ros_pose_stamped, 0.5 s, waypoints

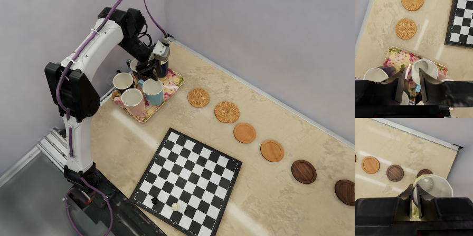R 544 -402 189, 65 22 -73, 35 -94 2, 10. L 456 349 163, 27 -65 -71, -93 -36 -3, 34. Camera 142 -1 762, 32 27 -91, 62 -78 -1
right_pose: {position: {x: 0.5442, y: -0.4015, z: 0.1886}, orientation: {x: -0.915, y: -0.167, z: -0.364, w: 0.056}}
right_gripper: {position: 0.0097}
left_pose: {position: {x: 0.4560, y: 0.3495, z: 0.1627}, orientation: {x: 0.760, y: -0.528, z: 0.319, w: 0.205}}
left_gripper: {position: 0.0344}

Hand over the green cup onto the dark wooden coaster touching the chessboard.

right_pose: {position: {x: 0.5578, y: -0.4166, z: 0.1583}, orientation: {x: -0.902, y: -0.195, z: -0.378, w: 0.077}}
right_gripper: {position: 0.0000}
left_pose: {position: {x: 0.4561, y: 0.3493, z: 0.1624}, orientation: {x: 0.763, y: -0.525, z: 0.320, w: 0.201}}
left_gripper: {position: 0.0350}
